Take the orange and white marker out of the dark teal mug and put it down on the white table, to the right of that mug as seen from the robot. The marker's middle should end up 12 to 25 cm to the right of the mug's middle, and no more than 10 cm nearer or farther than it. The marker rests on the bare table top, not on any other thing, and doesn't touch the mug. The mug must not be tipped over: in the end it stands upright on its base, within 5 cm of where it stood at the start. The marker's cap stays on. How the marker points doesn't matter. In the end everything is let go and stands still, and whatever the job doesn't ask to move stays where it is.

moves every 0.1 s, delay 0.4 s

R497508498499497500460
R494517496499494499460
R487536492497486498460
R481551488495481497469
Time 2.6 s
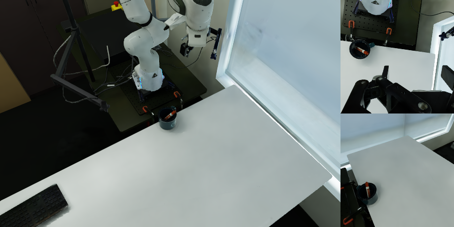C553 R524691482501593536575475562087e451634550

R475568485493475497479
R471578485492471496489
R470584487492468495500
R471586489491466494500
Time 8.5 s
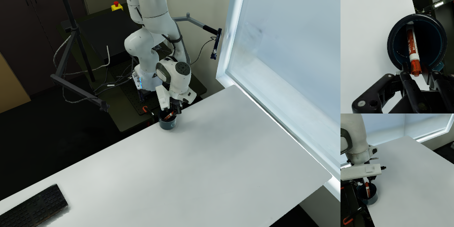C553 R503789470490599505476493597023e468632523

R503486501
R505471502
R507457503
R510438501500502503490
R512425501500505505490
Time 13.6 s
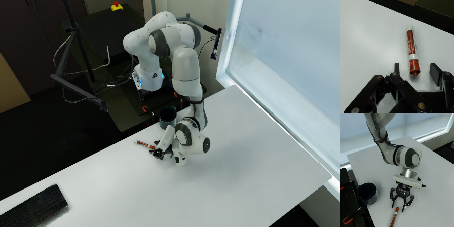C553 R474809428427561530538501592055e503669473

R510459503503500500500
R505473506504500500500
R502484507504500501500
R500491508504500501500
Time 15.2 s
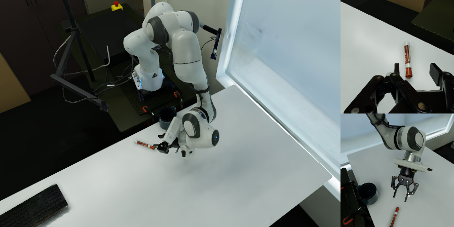C553 R480790426426560530537500593055e501660480

hold
hold
hold
hold
hold
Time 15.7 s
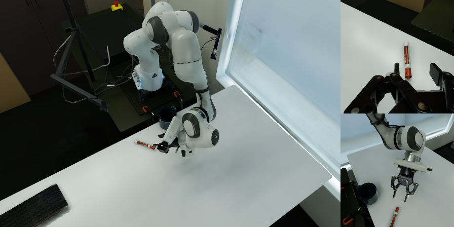C553 R480789426426560530537500593055e501660480

hold
hold
hold
hold
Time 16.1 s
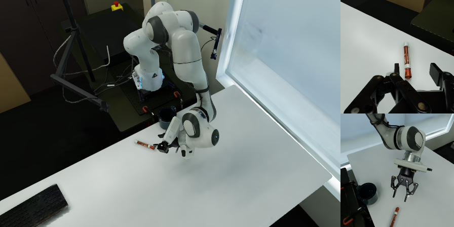C553 R480789426426560530537500593055e501660480

hold
hold
hold
hold
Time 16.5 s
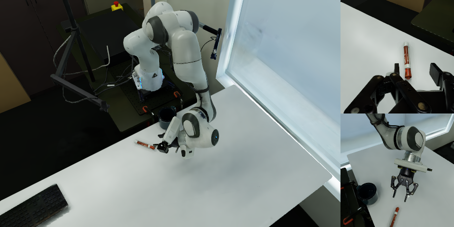C553 R479789426426560530538500593055e501660480

done
